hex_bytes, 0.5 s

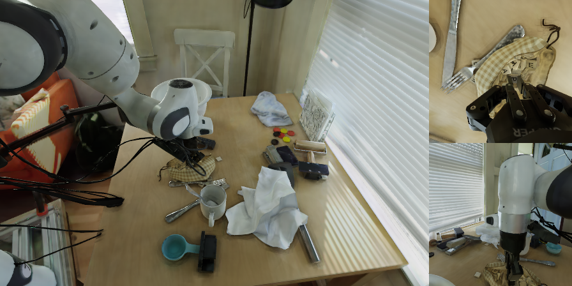R -101 661 570, -1 100 0, -79 -1 61, 17. Camera 694, -1 69 72, 100 1 0

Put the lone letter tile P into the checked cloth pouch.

7F680A7FB800800800FFF
